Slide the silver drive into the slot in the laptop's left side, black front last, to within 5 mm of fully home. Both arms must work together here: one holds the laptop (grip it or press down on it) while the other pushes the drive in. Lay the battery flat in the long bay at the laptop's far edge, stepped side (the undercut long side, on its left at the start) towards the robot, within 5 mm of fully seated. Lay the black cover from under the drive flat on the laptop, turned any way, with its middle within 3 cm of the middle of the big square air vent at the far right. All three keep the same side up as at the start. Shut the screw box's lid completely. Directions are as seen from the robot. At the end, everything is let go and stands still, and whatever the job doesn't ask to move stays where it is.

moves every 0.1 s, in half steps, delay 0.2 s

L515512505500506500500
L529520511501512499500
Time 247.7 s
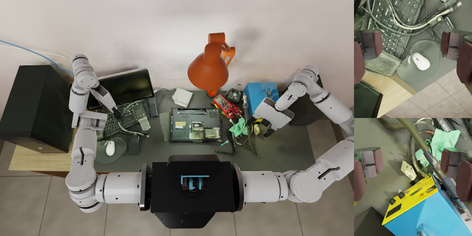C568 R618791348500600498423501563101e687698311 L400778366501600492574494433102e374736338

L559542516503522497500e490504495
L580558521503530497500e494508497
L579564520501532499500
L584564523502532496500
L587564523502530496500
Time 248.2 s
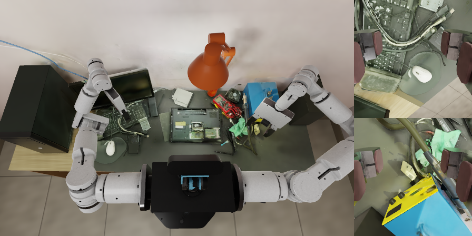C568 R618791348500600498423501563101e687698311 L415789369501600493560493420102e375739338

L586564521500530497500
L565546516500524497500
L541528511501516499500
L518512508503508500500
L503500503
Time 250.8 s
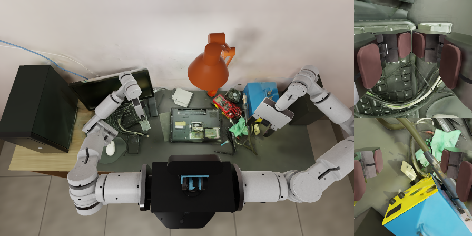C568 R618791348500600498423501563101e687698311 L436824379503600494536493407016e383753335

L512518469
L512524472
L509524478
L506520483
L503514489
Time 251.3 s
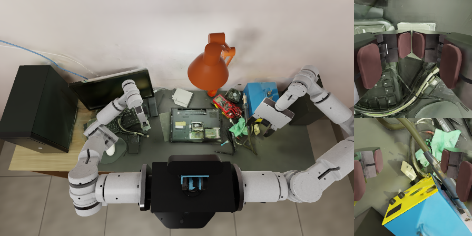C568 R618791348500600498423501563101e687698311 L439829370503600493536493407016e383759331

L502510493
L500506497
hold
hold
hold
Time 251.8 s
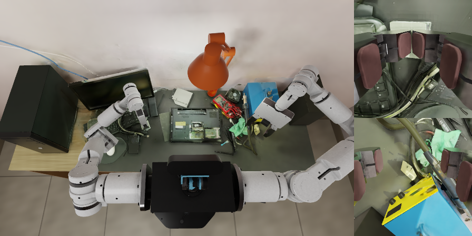C568 R618791348500600498423501563101e687698311 L440832368503600493536492407016e383762329

L501502501
L501504501
L500504500
L500504500
L500504500
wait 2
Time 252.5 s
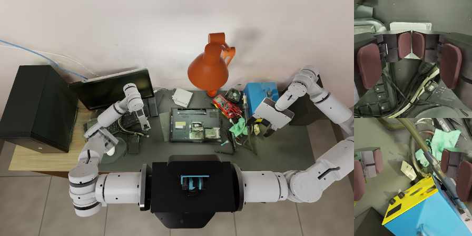C568 R618791348500600498423501563101e687698311 L440833368503600493536493407016e383762330

hold
L500502500
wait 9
L500490500
L500480503
L504466513500490500513
L508452520500480500513
L512462527503474500511
L513476532503468500512
L516488534503458500508
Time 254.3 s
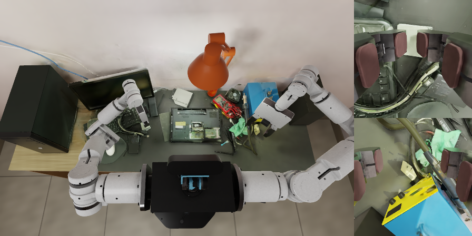C568 R618791348500600498423501563101e687698311 L441826371503600494545493411031e385759332

L518494540504450502510
L518498540504448502508
L520502542503446500508
L520504542501446501507
L521502543503446503509
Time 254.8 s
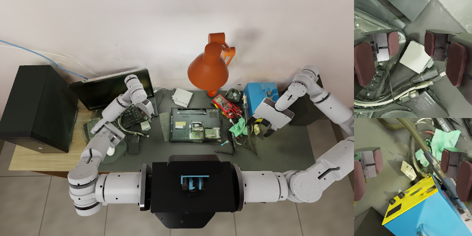C568 R618791348500600498423501563101e687698311 L445824381503600498580496440050e393758334

L521502543504446502508
L520504542503446500509
L520504542503446500507
L521502540504448502508
L515502527501464501500
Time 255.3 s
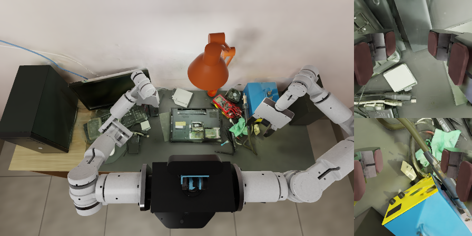C568 R618791348500600498423501563101e687698311 L449825393501600502599499490066e403757336

L511500517500478500505
L507500510501488501506
hold
hold
hold
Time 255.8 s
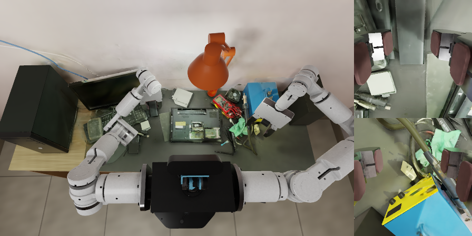C568 R618791348500600498423501563101e687698311 L452825398499600504599500515072e410756337

hold
L497506506
L495512513
L494522514
L494532511
L496524504
L497514500e486500500
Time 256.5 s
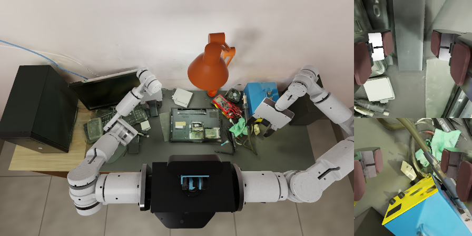C568 R618791348500600498423501563101e687698311 L452828401500600505599500516072e409756337

L500508500500502500491e484498501
L497506500500500500491
L499504501500500500496
L499504501
L500504500
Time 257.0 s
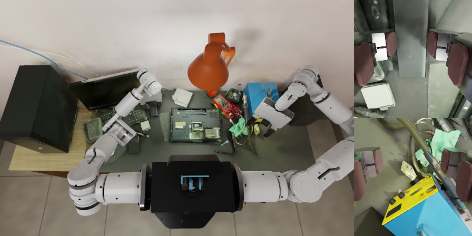C568 R618791348500600498423501563101e687698311 L451832402499600505599500516058e407756337

L500506500
L500506500500500500494
L500500500
L500500500500500500517
L500504503500500500505
hold
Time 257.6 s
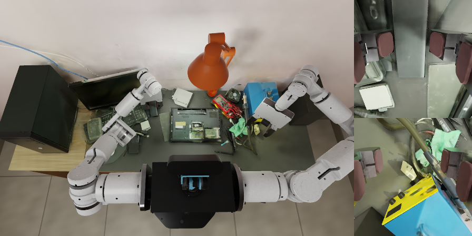C568 R618791348500600498423501563101e687698311 L452832402499600505599500516052e407756337

hold
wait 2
L497500500501502499509
L496500498501504499509
L497500500
hold
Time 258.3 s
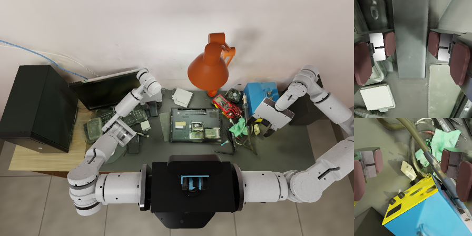C568 R618791348500600498423501563101e687698311 L451832402499600505599500515060e407757337

hold
L500502500
hold
L499504499
L500504500
L500504500
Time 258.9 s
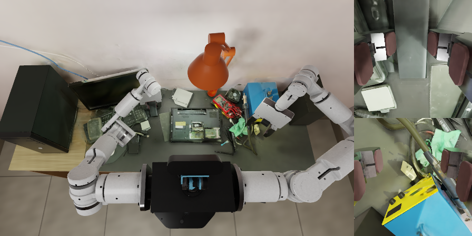C568 R618791348500600498423501563101e687698311 L451833402500600505599500514060e407757337

L500504500
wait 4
L500500500500500500495
L500500500500500500495
L500502500500500500496
hold
L500500500500500500510
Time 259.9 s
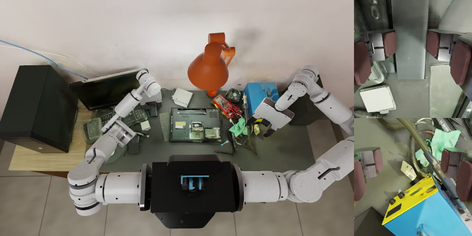C568 R618791348500600498423501563101e687698311 L451833402500600505599499514050e406757336

L500500500500500500506
L500500497
L500498494
L503496486
L505496479500504500500
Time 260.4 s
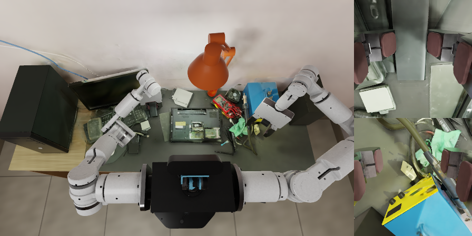C568 R618791348500600498423501563101e687698311 L451834401500600505599499514046e406758336

L505498476500510500500
L505498473500512500505
L507500472500514500505
L505500470500516500505
L504500477500512500505
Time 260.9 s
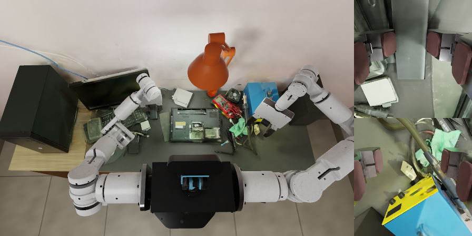C568 R618791348500600498423501563101e687698311 L453833396500600505600499507048e405760335

L503500486500508500506
L502500493500504500517
L500498497500502500516
L499496499500500500511
L500494500500500500512
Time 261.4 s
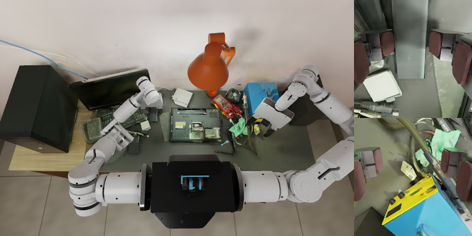C568 R618791348500600498423501563101e687698311 L454833392501600505600499499057e404762333

L501496510
L499498520497500500500
L497500532494500500500
L499498542494500500500
L497496535496498501500
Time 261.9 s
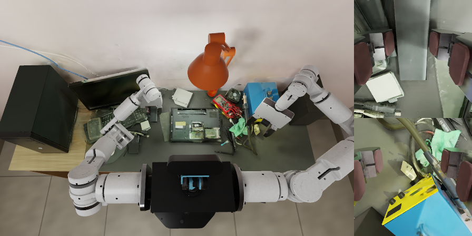C568 R618791348500600498423501563101e687698311 L453832394500600503600500498068e405760335

L498496527496498501500
L500498514
L500496503
hold
hold
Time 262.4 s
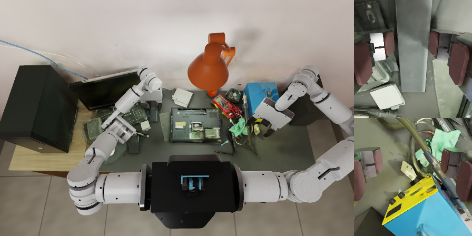C568 R618791348500600498423501563101e687698311 L452832401500600500600500499067e408752339

hold
L503504497
L504508496
L501508499500502500496
L501508499
L500506500
L500504500
L500504500500500500493
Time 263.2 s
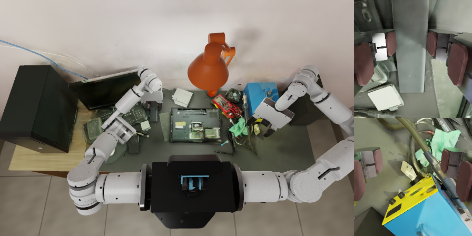C568 R618791348500600498423501563101e687698311 L453833400500600500600500498061e408752339

L499504499500500500493
hold
L500502500500500500495
L500502500500500500495e490494504
L501500499500500500508e489494502
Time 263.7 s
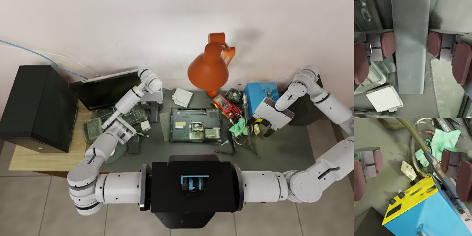C568 R618791348500600498423501563101e687698311 L453834400501600500600499498049e408753339

hold
hold
L499502501500500500509
hold
hold
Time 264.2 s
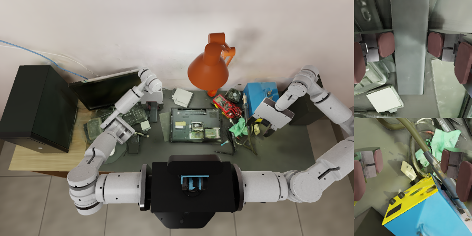C568 R618791348500600498423501563101e687698311 L453834400500600500600500498045e407752339

L500500500500500500505
L500500500500500500505
L500496500
L500492500
L501486499
L501480499
L513480491
L523486484
L532490478
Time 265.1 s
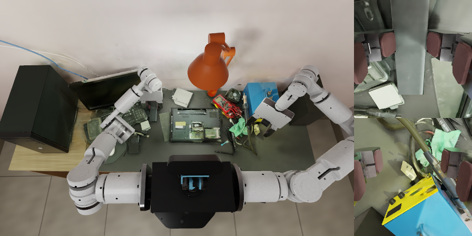C568 R618791348500600498423501563101e687698311 L453832400500600500600500498045e407751340

L535494473
L536494474
L535494476e508500500
L526496481500502500500e500496503
L513498488
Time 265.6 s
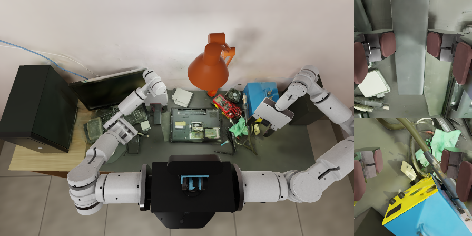C568 R618791348500600498423501563101e687698311 L462829394500600500600500498045e411753339

L506498495
hold
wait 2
R494500500500508500500 L503496497
R487500501500518500500 L506492492
R473500503500536500500 L512482483
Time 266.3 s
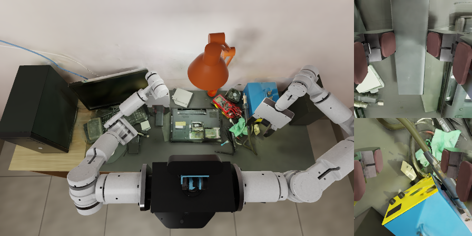C568 R618791348500600498424501564101e686698312 L465828391500600499600500497045e412752339

R462500503500552500500 L516474474
R456500503501556499500 L522472471
R455502504501558499500e472476529 L524472470e503490506
R455500504500558500500e471472527 L528476471e503490506
R457500504499560499500 L531480474
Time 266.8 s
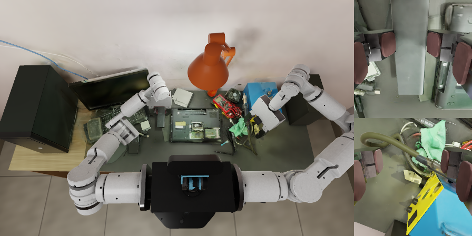C568 R609791349499600499459501591101e682696317 L469823385500600500600500498045e414752339

R455500504500560497500 L542488469
R452500504501560499500 L555494468503502500500
R450502505501560499500 L558496468
R450504505500560500500 L559500467
R445508508501560501500e459480527 L558500468501500499500e530496497
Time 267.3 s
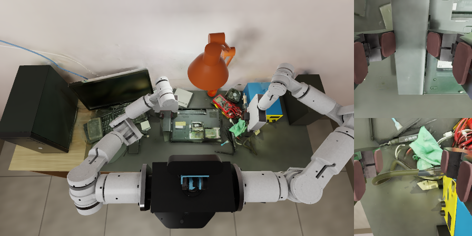C568 R596791350500600500519500598101e673691325 L480819377500600501600500497045e420751339

R443510509501560499500e454478530 L558498468e530494497
R436516513501560499490 L556500469503502500500
R427522519501560501490 L559500467
R424526519501560501492 L545512475
R420530520501560501495 L530524483
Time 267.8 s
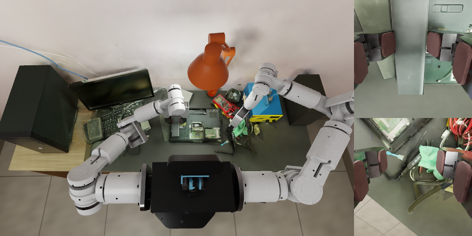C568 R580794354499600501573499569090e660688334 L495818368500600503600500497045e430751338

R422530519501556501495 L512526492
R427526516501552501495 L503522497
R447518511500536500500 L500514500
R469512507500522500500 L499510499
R487506504500510500500 L500506500
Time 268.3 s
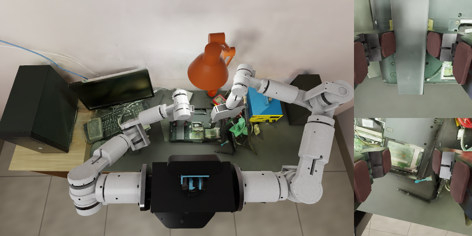C568 R560801359499600503598500521077e643689343 L501823365501600503600499496045e434753336

hold
hold
hold
L500496500501500501514
L500494500501500501514
L500498500501500499513
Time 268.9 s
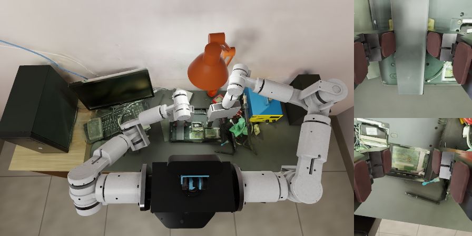C568 R557802360499600503599500514077e639689344 L501824365501600503600499496050e434753335

L500502500500500500515
R483504502500502500500 L499490501
R466506505 L497480500
R435512506500506500500 L493464504501504499500
R411516510500510500500 L486450508500508500500
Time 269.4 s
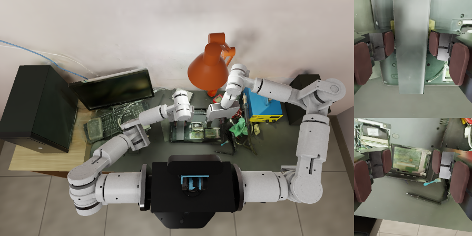C568 R555802360499600503599500514077e636690345 L501823365500600503600500497067e433752336

R401518508500508500500 L455460525500526500488
R401518508500508500500 L424476541499542499488
R401518508500510500500 L406484546499546501488
R398518508500510500500 L405484548499548501490
R399520507500508500496 L405484548499548501488
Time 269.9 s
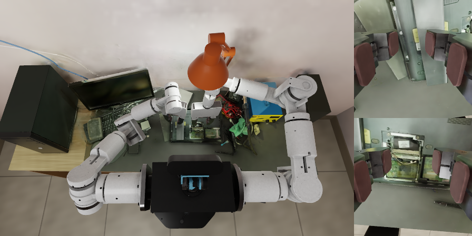C568 R532807364500600504600500504077e613693348 L489814371501600502596500471048e424747340

R399522507500508500500 L405484548499546501490
R409526503 L409484546499546501490
R419530499500502500500 L411484545500544500493
R448522500 L434488535500530500500e465494500
R473512495 L455494523499518501500e487502498
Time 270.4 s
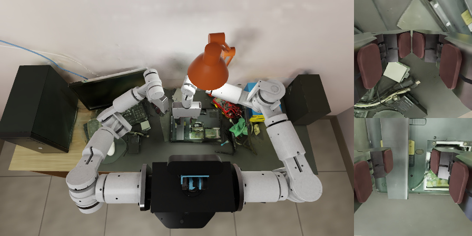C568 R507813366500600504600500497072e588698346 L464810383501600500571500430018e405741344

R489506497e486518497 L486496508500510500500
Re494514500
R497500497
hold
hold
